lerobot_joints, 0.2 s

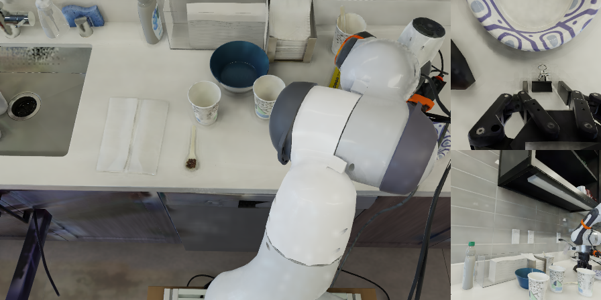R joints -11 29 -21 -107 13 134 -89, 548 -320 16, -1 -1 -100, -78 63 1, 49. Camera -38 85 954, 45 2 -89, 2 -100 -1
{"j1.pos": -11.1, "j2.pos": 29.3, "j3.pos": -20.6, "j4.pos": -107.1, "j5.pos": 13.4, "j6.pos": 133.9, "j7.pos": -88.9, "grip.pos": 58}

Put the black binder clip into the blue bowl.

{"j1.pos": -12.0, "j2.pos": 29.5, "j3.pos": -19.9, "j4.pos": -107.2, "j5.pos": 14.2, "j6.pos": 134.5, "j7.pos": -90.0, "grip.pos": 57}
